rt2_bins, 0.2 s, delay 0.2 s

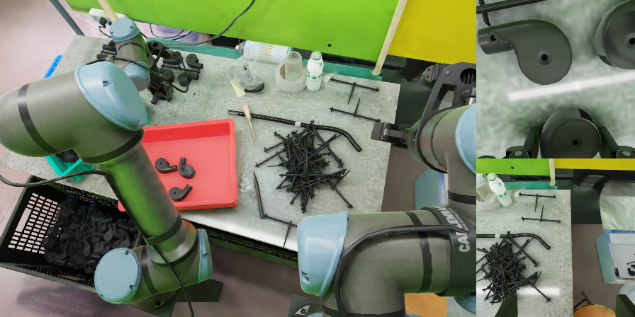R 367 -287 412, 46 1 -89, 1 -100 0, 88. L 575 437 11, 0 0 -100, -17 -99 0, 57. Camera 62 -150 957, 33 24 -91, 29 -95 -15

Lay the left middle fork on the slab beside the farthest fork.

0 128 128 128 128 128 128 0 128 128 135 128 128 128 91
